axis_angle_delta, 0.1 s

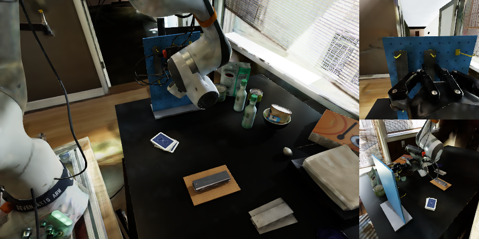R 540 296 295, 23 97 0, 97 -23 0, 31. Camera 160 -400 626, 37 66 -65, 86 -51 -2

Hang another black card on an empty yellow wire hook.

position: 0.1 0.0 0.0; rotation: 0.92 -0.40 0.05 0.4; gripper: 4.2
